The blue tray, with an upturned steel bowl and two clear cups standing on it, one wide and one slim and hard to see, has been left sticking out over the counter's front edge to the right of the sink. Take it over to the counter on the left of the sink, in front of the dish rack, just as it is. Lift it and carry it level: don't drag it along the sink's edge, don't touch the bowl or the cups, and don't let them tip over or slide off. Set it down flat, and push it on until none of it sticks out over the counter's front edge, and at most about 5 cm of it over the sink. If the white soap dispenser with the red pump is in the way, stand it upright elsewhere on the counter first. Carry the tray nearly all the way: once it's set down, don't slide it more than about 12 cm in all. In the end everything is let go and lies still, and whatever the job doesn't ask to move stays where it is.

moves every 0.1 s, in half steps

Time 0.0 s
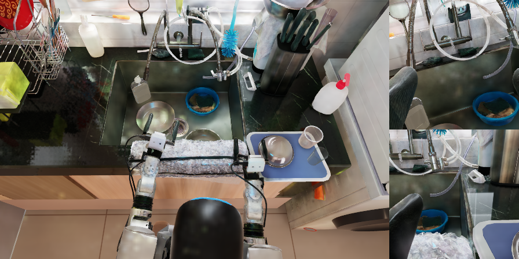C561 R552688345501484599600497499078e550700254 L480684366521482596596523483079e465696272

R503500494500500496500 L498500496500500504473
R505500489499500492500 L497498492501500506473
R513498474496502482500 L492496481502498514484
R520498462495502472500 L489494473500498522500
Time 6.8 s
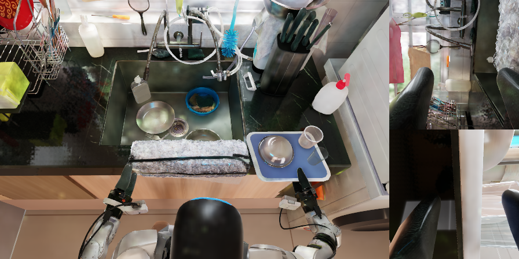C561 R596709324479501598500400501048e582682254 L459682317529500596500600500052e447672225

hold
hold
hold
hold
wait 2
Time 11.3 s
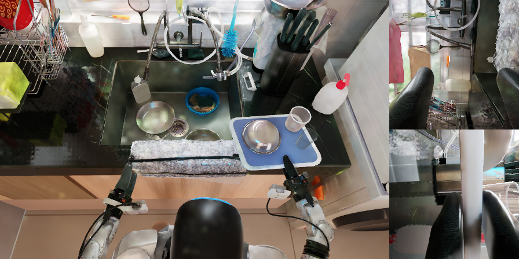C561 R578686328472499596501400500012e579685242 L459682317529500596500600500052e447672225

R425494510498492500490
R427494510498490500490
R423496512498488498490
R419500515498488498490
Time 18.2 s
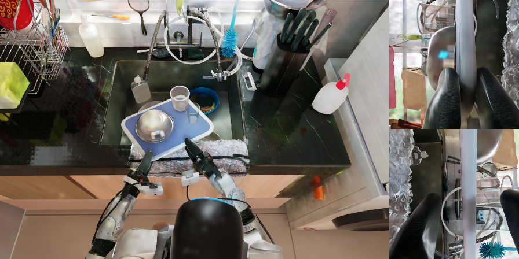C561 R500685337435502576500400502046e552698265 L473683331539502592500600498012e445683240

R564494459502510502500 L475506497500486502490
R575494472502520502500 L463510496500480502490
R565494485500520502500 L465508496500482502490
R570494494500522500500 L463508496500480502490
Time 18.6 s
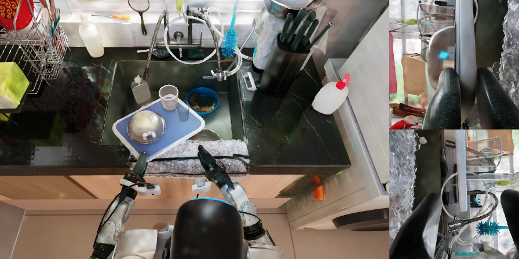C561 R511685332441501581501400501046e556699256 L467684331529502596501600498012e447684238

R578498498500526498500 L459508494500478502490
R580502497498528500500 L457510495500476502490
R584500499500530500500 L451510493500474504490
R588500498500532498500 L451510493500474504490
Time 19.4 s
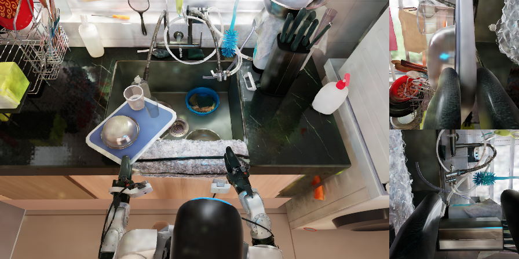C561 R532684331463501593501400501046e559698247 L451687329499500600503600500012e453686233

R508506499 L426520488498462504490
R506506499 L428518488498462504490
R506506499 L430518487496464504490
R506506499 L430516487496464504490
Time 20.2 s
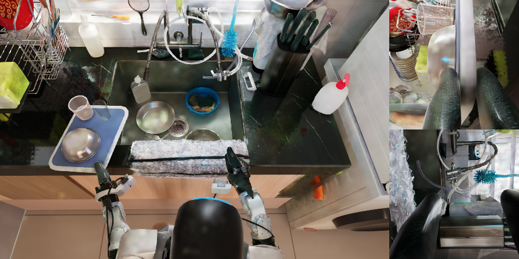C561 R532684331464501593501400502046e560698246 L426693325455500590503600501012e461691236

L442530488495470507490
L457542493495476507490
L467546495495482507490
L482534498497490506490
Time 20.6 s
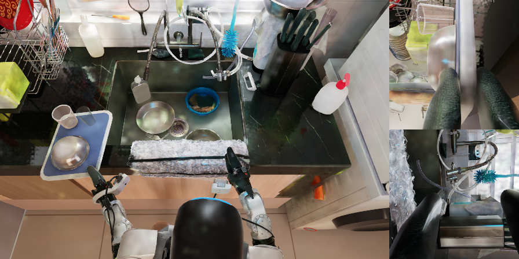C561 R532684331464501593501400502046e560698246 L419700324443501582504600501012e463694240

L488530499495492507490
L492524501497494508490
L494526501497496508490
L496522500497498506490
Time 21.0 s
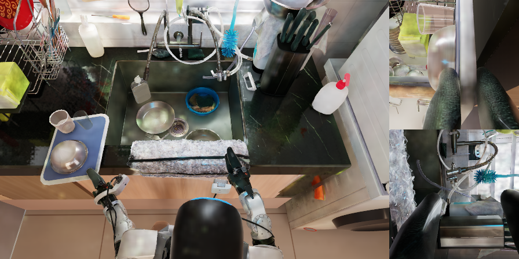C561 R532684331464501593501400502046e560698246 L417705323439501579503600501012e463695243

L498518502497500506490
L500516504499502506490
L500514504496502504490
L502516504496502504490
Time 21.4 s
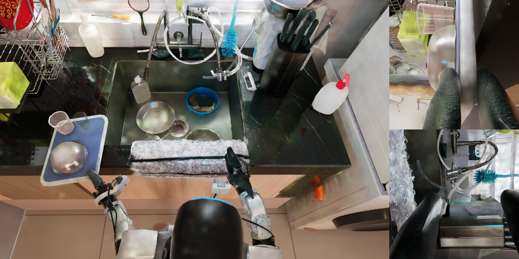C561 R532684331464501593501400502046e560698246 L416706323438499579501600502012e464695244

L502520502494502503490
L502520502494502503490
L502516502494504501490
L504514502492504501490
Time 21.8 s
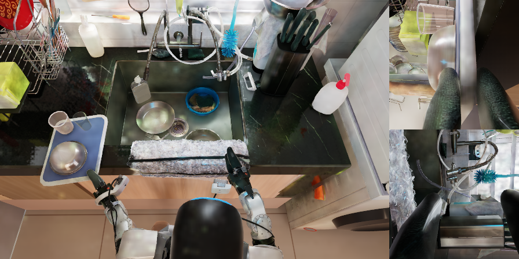C561 R532684331464501593501400502046e560698246 L415707324438497578500600503012e464695244

L504512502492504501490
L506514501492502501490
L506514501492502499490
L506512501492502499490
L504512502494502499490
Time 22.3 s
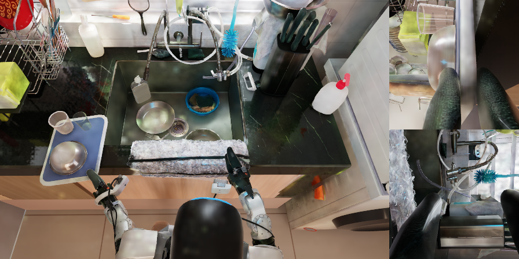C561 R532684331464501593501400502046e560698246 L415707324438498579499600502012e463695244

L504510500
L504510500
L504510500
L502510500
L502508498
L502504498498500498540
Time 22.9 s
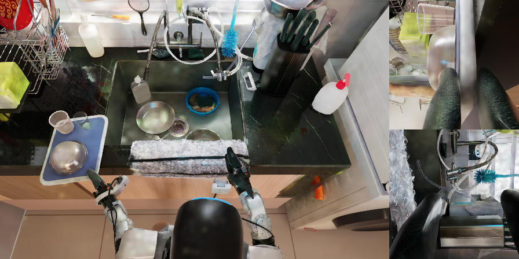C561 R532684331464501593501400502046e560698246 L416707324439498579499600501016e463695244

L502498500498500498540
L500494498500500498540
L494488497502498502538
L493492491500500500524
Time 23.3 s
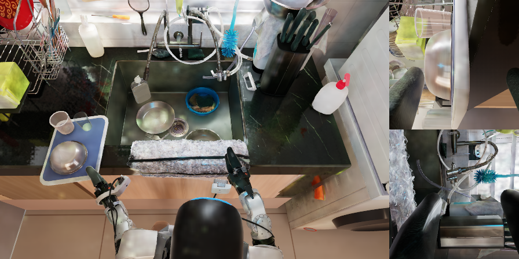C561 R532684331464501593501400502046e560698246 L417708324440501580500600499068e463695244

L490492485498500498511
L487488469493504495500
L483484458491508491500
L478480444487512487500
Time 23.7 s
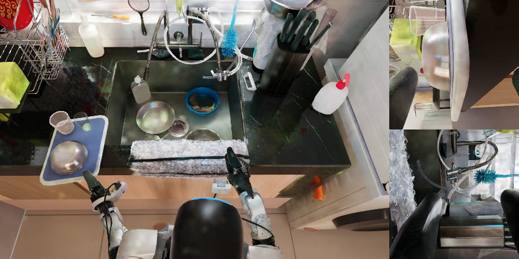C561 R532684331464501593501400502046e560698246 L416708318444509583503600491078e460691237

L475478438484514484500
L467470459480514482500
L462466482476514480500
L454462501472514481500
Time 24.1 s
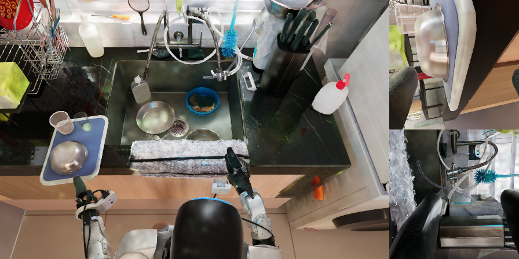C561 R532684331464501593501400502046e560698246 L411706312456528585510596474078e452682229

L448460506470512481500
L444458506470510483500
L442464504470510481500
L452466503480504486500
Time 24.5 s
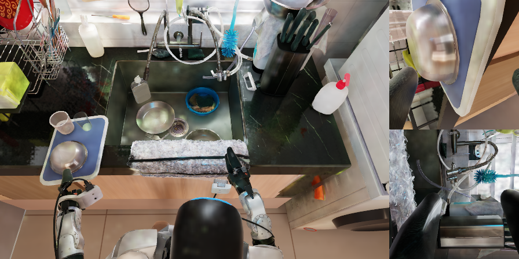C561 R532684331464501593501400502046e560698246 L405702315469550581515586452078e441672232

L462474502489498489500
L470476505495494492500
L473476509495496494500
L475474511496496496500
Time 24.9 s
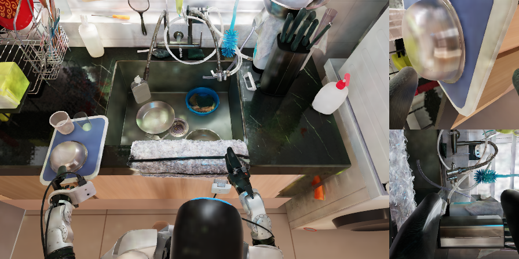C561 R532684331464501593501400502046e560698246 L402701316473558577518581445078e437669236

L478476504
L480478502504494500500
L482478502506494499500
L484480502506494499500
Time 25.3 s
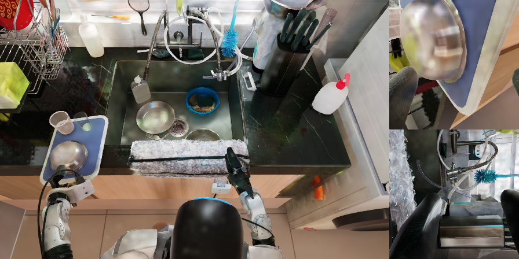C561 R532684331464501593501400502046e560698246 L401701316473560575518580442078e436668237

L486478502508494499500
L486478502508494501500
L488484501506496501500
L492490501
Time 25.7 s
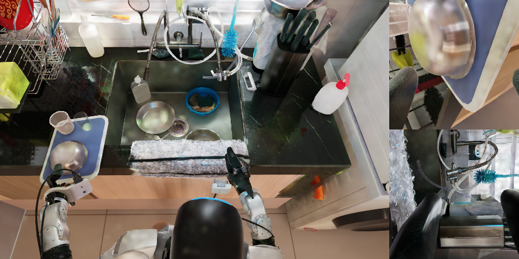C561 R532684331464501593501400502046e560698246 L400699316472558576519581445078e436668237

L496496500
hold
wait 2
L499500506
L499500512
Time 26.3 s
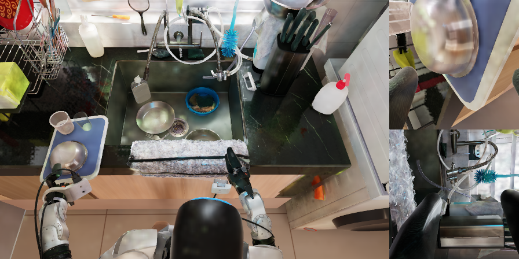C561 R532684331464501593501400502046e560698246 L399698317471558577519582446078e435668237

L499500512
L502504514
L502506514
L501506512
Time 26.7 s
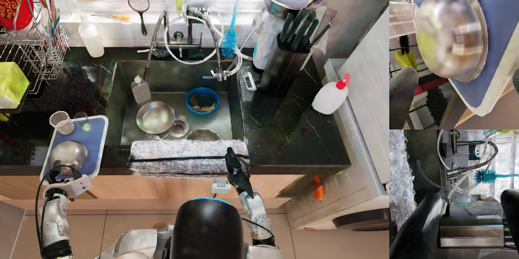C561 R532684331464501593501400502046e560698246 L399697319471557577519582446078e435668239

L501506512
L502506514
L503508512
L503508512
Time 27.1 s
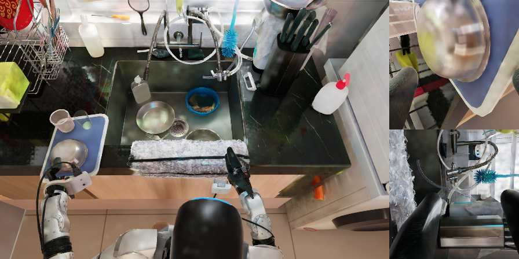C561 R532684331464501593501400502046e560698246 L399697321471557577520582447078e434668241

L503508514
L503508514
L503508512
L502508514
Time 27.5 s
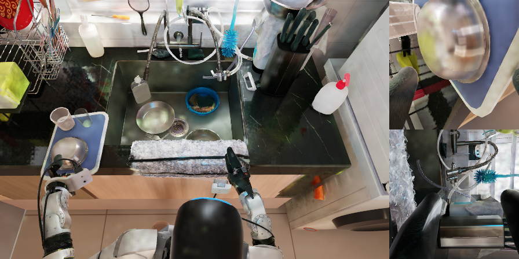C561 R532684331464501593501400502046e560698246 L399697324471557577520582447078e433668243

L501508512
L503508514
L503508514
L503508514
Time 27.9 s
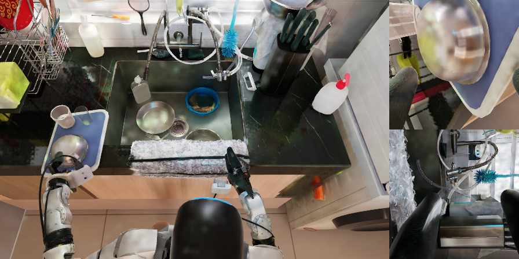C561 R532684331464501593501400502046e560698246 L399697327471557577520582447078e433668246

L503508512
L502506514
L503506514
L503508514
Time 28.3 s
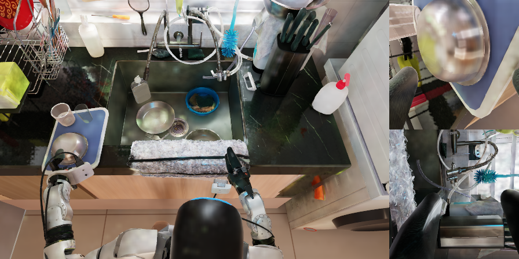C561 R532684331464501593501400502046e560698246 L399697329471557577520582447078e432669248

L503508514
L501508512
L501506512
L502506516
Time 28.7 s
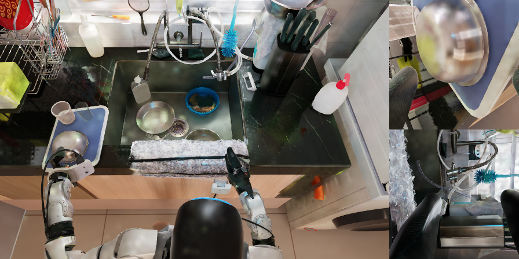C561 R532684331464501593501400502046e560698246 L399698331471557577521582446078e432669250

L504506516
L503508514
L503506514
L503506514
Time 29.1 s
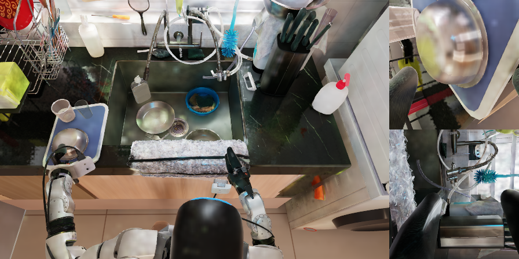C561 R532684331464501593501400502046e560698246 L399698334471557577521582446078e431669252

L502506514
L502506516
L502504514
L503506514
